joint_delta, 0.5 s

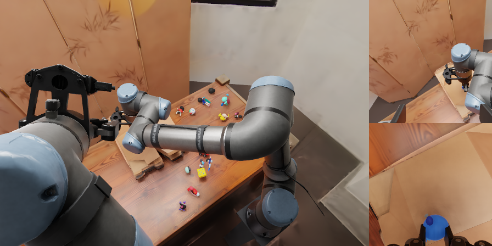R joints -52 -113 -91 -66 90 -26, 573 -3 142, -1 0 -100, 90 -44 0, 25. L joints -74 -54 -86 -86 71 41, 350 152 664, 72 -14 -68, -42 -86 -28, 87. Camera 19 110 1033, 48 -30 -83, -53 -85 0

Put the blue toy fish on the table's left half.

R682448513542500554475
